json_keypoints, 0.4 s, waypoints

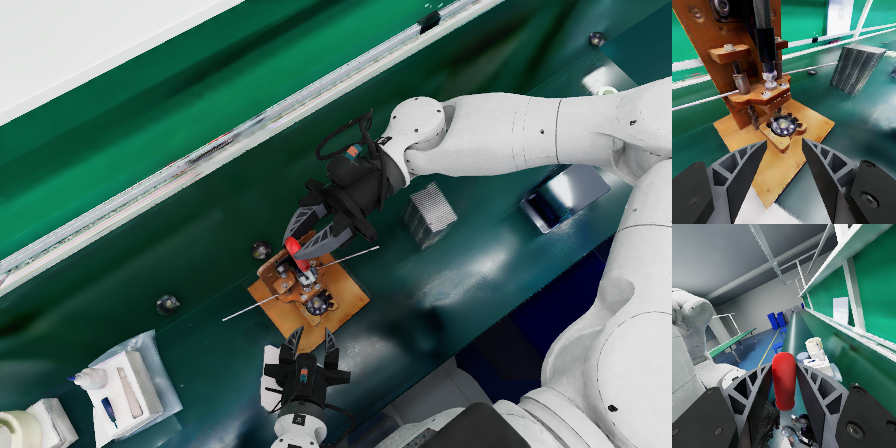R 332 -48 344, -14 99 -4, 92 11 -37, 26. L 253 -9 79, 65 -53 -54, -63 -78 0, 52. Camera 148 12 975, 28 -19 -94, -57 -82 0
{"right": {"points": [348.7, -166.8, 348.8, 311.2, -50.6, 352.1, 353.5, -45.5, 335.0]}, "left": {"points": [175.0, 54.1, 144.1, 230.3, -37.3, 78.7, 275.8, 18.6, 78.7]}}

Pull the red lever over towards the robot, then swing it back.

{"right": {"points": [367.5, -165.6, 337.4, 338.5, -48.0, 351.6, 374.2, -44.3, 326.9]}, "left": {"points": [175.0, 54.2, 144.1, 230.5, -37.1, 78.8, 275.8, 18.5, 78.9]}}
